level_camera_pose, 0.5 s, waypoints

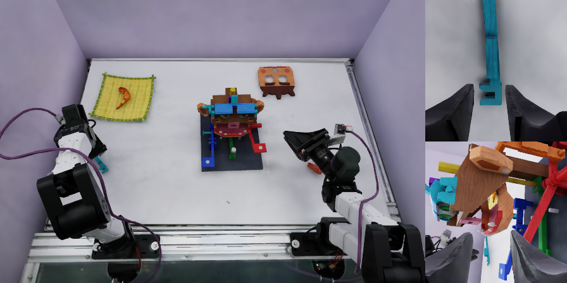R 247 786 464, -47 6 88, 29 95 10, 32. L -388 888 443, -32 88 35, 75 1 66, 29. Camera 954, 1 87 49, 100 -1 0
R562696366453506588529595510032 L403722361468588535575501566029

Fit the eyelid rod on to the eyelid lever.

L399732365468588536575501566029
